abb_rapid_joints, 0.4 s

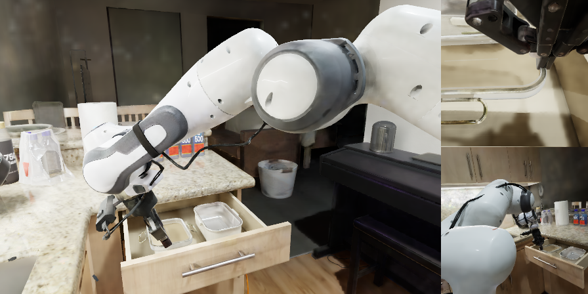R joints 27 58 4 -63 -20 102 134, 628 283 -57, -12 -40 -91, -99 11 8, 3. Camera 1 427 358, 87 -43 -24, -45 -89 -1
MoveAbsJ [27.5,58.4,4.4,-62.7,-20.3,102.4,134.4], vmax, fine, tool0;
g_MoveTo 3.2;

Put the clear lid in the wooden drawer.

MoveAbsJ [28.1,66.7,2.9,-53.3,-21.7,103.4,133.6], vmax, fine, tool0;
g_MoveTo 0.5;
